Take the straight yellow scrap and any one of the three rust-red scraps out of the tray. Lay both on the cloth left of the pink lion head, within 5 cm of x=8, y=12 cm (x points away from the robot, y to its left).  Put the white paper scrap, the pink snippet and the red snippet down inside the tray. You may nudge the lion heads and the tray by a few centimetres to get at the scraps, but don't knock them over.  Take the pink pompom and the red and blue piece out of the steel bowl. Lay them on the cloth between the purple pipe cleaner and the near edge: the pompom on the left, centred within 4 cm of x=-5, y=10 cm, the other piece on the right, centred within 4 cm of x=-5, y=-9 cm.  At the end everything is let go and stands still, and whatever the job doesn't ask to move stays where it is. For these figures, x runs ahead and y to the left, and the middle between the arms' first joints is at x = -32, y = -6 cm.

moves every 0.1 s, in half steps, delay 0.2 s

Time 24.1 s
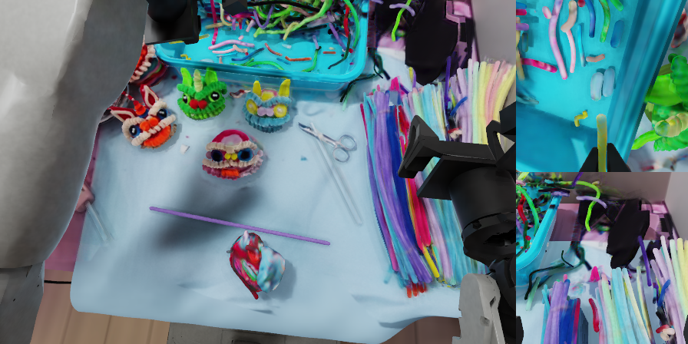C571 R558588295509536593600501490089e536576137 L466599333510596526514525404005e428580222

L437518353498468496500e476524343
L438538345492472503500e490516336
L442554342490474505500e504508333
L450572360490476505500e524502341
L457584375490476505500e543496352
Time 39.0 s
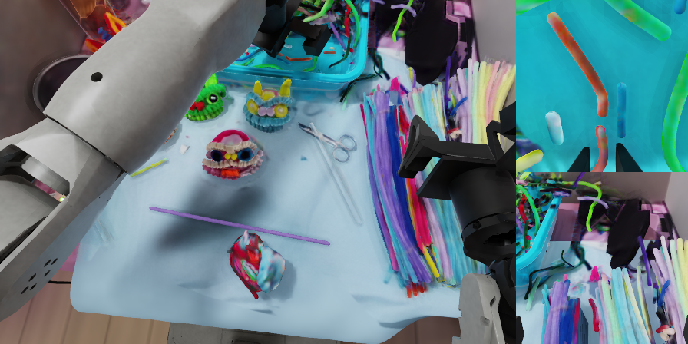C571 R558588295509536593600501490089e536576137 L502624352508599513450516415013e444566250

L502502500500500500495
L502500500500500500495
L500502500500500500495
L502464496500494498495
L503428494500488498507
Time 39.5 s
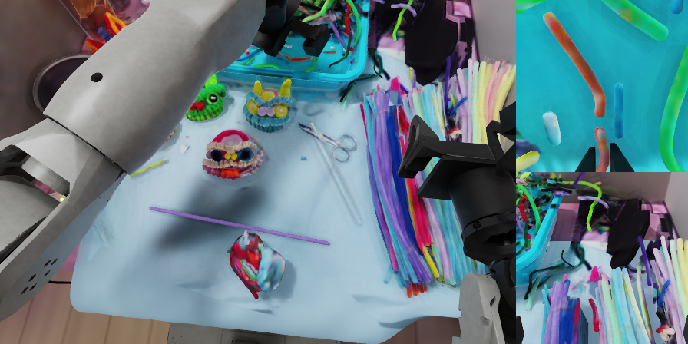C571 R558588295509536593600501490089e536576137 L502624352508599513450516415009e444566250

L496392476502482496500
L487376467505478494500
L465402441509466487500
L449442416511456485500
L432488383507452483500e421562382
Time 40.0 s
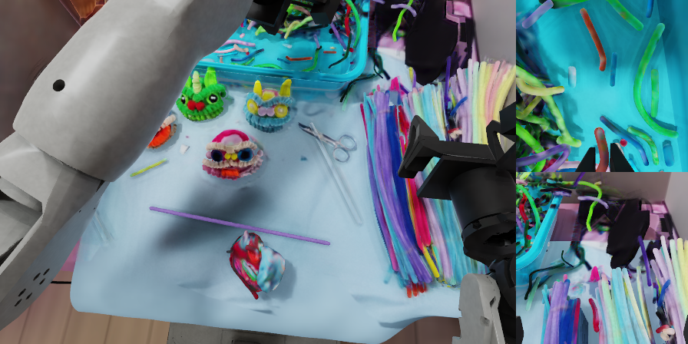C571 R558588295509536593600501490089e536576137 L500599347511598519468521408009e439570243

L422506370507452483500e416560361
L414514367509452483500e422554344
L406516364510450481500e436548321
L397524356505452486500e448540314
L388532343497454490500e459532303
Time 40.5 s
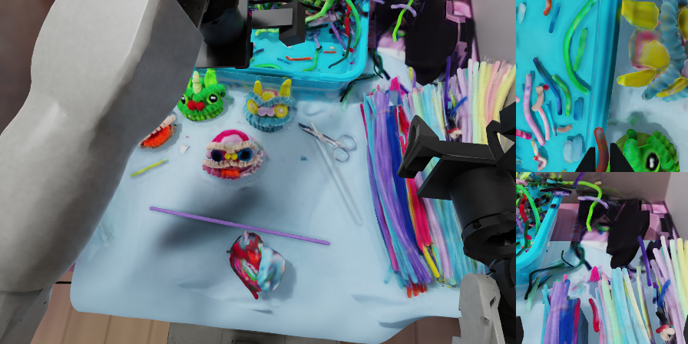C571 R558588295509536593600501490089e536576137 L485600325514595528502528404009e427580220

L377546334493454493500e470522290
L368556327490454495500e481512279
L365568329488454495500e496502275
L363576331488454495500e515492276
L379588352488456495500e536486296
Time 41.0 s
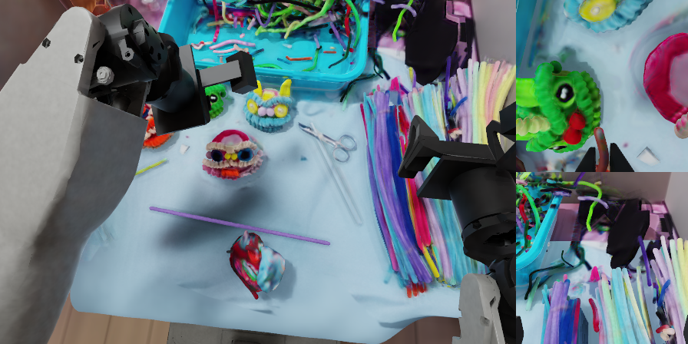C571 R558588295509536593600501490089e536576137 L469606306511595529523526406008e423584195

L396596371490460495500e556482316
L419594399492466497500e564482356
L443584427494474497500e561484394
L474556452494486497500e543488438
L504522476494496497500
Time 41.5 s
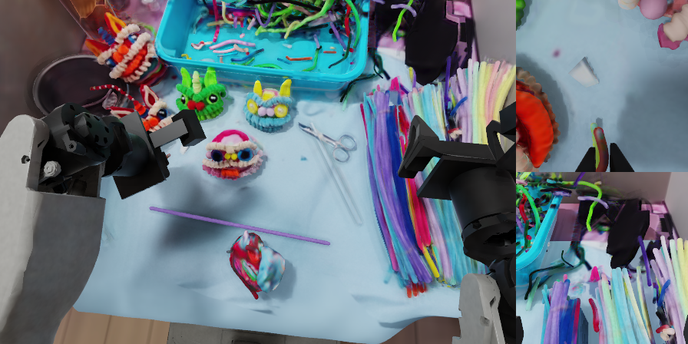C571 R558588295509536593600501490089e536576137 L451620289506596528544523413008e428584172

L516494501
L505492506
L502494502
L502496502
hold
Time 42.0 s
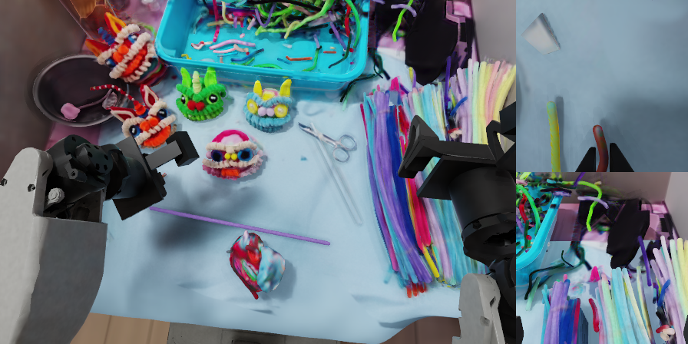C571 R558588295509536593600501490089e536576137 L451623286507596526546520413008e432582165

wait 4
L500500500500500500514
L500500500500500500511
L500500500500500500505
hold
hold
hold
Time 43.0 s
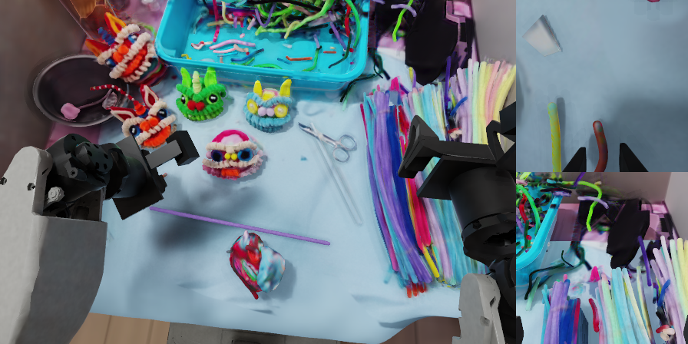C571 R558588295509536593600501490089e536576137 L451623286507596526546520413018e432583166

L488470505502498500500
L477438512504496500500
L444430547508490501500
L416442576508488503500e496512569
L406454591506490503500e495514585
L414460592506492501500
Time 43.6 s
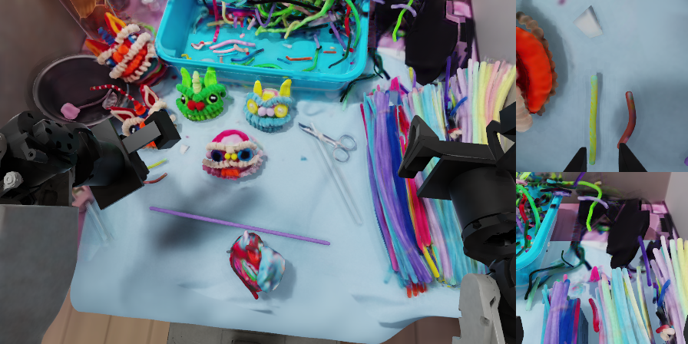C571 R558588295509536593600501490089e536576137 L442612293506596528551522417018e430583172

L425464583508500499500
L426466577508506499500
L429474564506506499500
L443484555506506499500
L465500539506504499500
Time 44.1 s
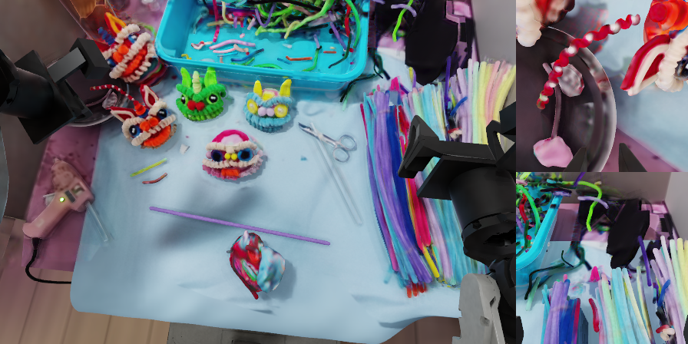C571 R558588295509536593600501490089e536576137 L422604312506594534552526419018e425585189

L479512530
L491514513e484498505
L496506504e484498499
hold
L494500501
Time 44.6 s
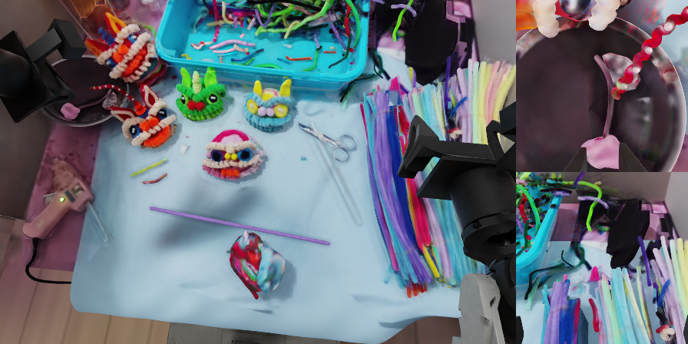C571 R558588295509536593600501490089e536576137 L418605318509593535550527418018e421585195

hold
hold
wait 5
L494526503
L490552505500504502500
L490568503496506500500
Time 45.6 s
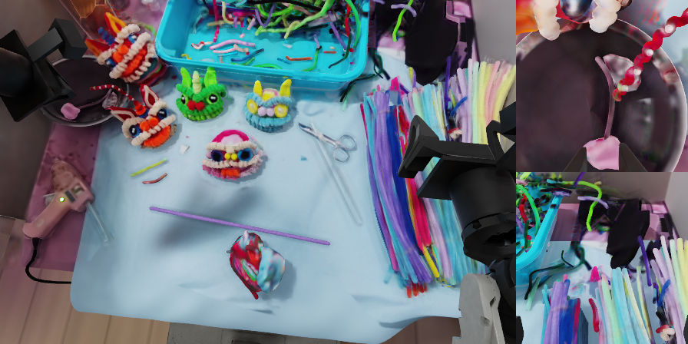C571 R558588295509536593600501490089e536576137 L417605320507593537550529419018e420585195

L494568499496506500500
L498550502
L500536502
L504528504
L506528503
